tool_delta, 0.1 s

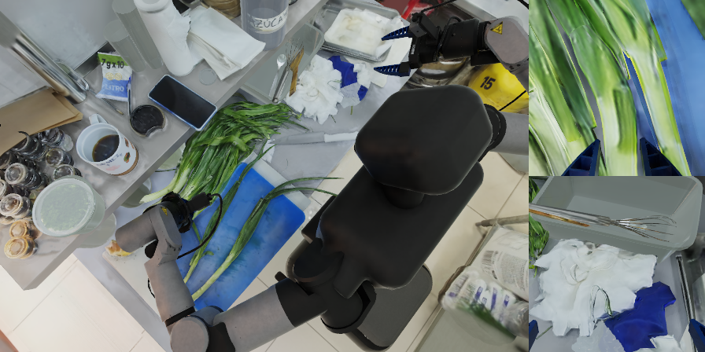R 353 780 584, -77 59 25, 30 -2 95, 102. L -245 971 153, 11 94 32, 49 23 -84, 27. Camera 1019, 0 97 26, 100 0 0

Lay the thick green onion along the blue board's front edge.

L499495505500500500499
